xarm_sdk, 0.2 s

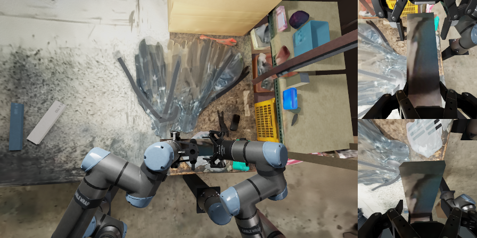R 379 -200 422, 0 50 -87, -100 0 0, 88. L 381 -94 403, -1 -32 -95, -100 1 1, 70. Camera 450 22 1197, 7 -15 -99, -1 -99 15
right.set_servo_cartesian([379.4, -200.5, 421.6, -180.0, 29.8, -90.1])
right.set_gripper_position(850)
left.set_servo_cartesian([380.7, -93.8, 403.4, 179.7, -18.6, -90.6])
left.set_gripper_position(683)

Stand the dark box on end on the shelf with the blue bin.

right.set_servo_cartesian([379.4, -200.6, 421.6, -180.0, 29.8, -90.2])
left.set_servo_cartesian([381.0, -105.7, 423.0, 179.5, -18.9, -90.6])
left.set_gripper_position(301)
